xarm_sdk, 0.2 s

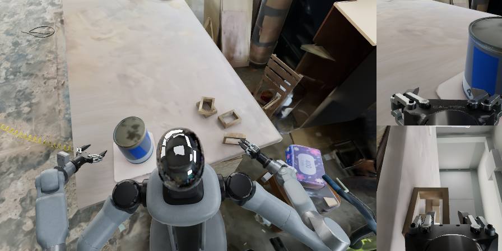R 310 -335 901, 77 64 -2, 3 1 100, 45. L 301 440 951, 75 -33 -57, -40 -92 1, 101. Camera -190 -9 1937, 52 -3 -86, -7 -100 -1
right.set_servo_cartesian([309.6, -334.7, 900.9, 91.4, -0.6, 129.7])
right.set_gripper_position(375)
left.set_servo_cartesian([301.2, 440.1, 951.4, 179.3, -55.3, -23.1])
left.set_gripper_position(850)

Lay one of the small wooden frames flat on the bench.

right.set_servo_cartesian([327.1, -317.3, 900.4, 91.1, -0.6, 129.8])
right.set_gripper_position(366)
